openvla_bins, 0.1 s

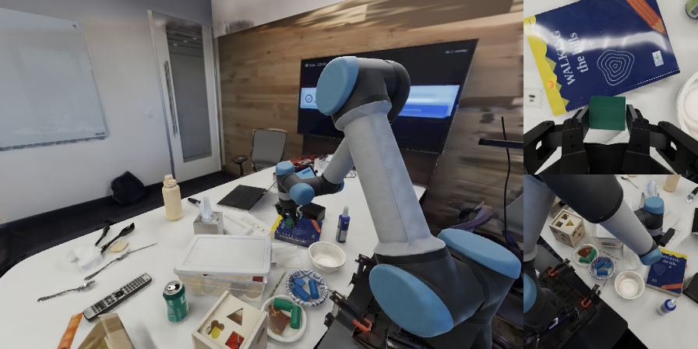R 130 217 977, 14 84 52, 77 24 -59, 39. Camera 684, 1 -93 -36

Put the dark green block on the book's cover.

130 128 131 129 129 128 1
